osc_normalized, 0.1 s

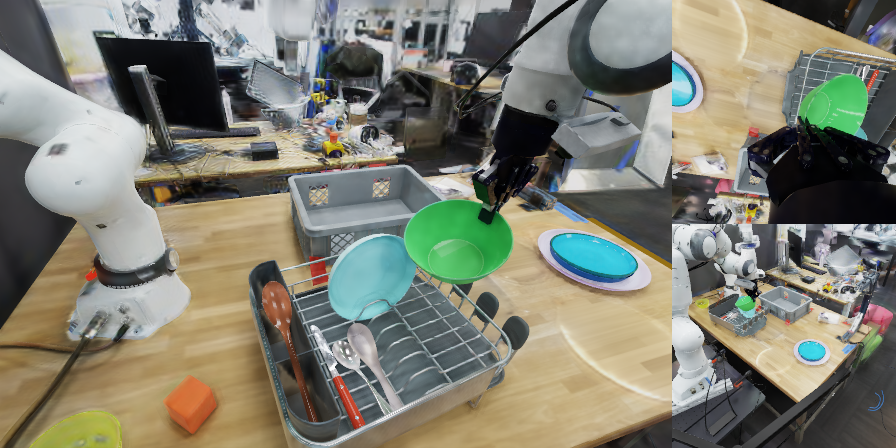R 547 213 269, 4 6 -100, -27 96 5, 4. Camera 186 576 545, 80 -23 -56, -27 -96 2

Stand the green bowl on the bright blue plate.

[0.012, -0.087, -0.010, 0.010, 0.004, -0.028, 0.99]
